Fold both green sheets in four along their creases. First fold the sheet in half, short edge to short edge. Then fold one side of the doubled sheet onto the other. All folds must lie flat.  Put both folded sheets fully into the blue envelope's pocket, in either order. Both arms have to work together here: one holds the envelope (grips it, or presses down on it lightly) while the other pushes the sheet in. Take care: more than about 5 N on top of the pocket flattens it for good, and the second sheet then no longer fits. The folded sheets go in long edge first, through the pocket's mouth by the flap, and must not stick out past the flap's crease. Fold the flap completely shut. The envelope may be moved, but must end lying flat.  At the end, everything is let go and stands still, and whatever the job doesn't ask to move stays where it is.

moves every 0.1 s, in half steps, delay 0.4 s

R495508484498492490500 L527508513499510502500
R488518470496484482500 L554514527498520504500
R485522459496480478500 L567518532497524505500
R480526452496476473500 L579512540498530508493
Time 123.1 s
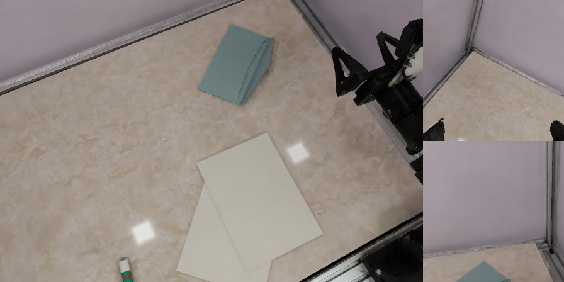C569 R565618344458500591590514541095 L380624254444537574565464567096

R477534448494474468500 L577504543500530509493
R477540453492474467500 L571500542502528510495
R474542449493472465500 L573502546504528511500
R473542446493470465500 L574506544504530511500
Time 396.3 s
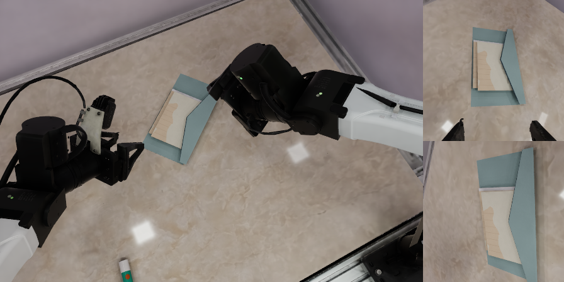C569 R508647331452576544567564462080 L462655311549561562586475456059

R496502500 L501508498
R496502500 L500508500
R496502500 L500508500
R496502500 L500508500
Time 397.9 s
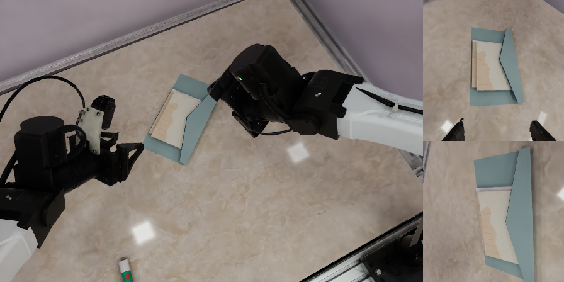C569 R508648331453577543568563462080 L462655311550561561586475456059

R499496502 L500506500
R497496501 L500506500
R497496501 L500504500
R497496501
R499496502
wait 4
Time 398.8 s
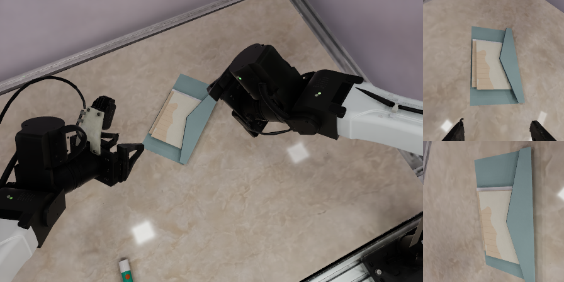C569 R508648331453577543568563462080 L462655311550562561586474456059

done
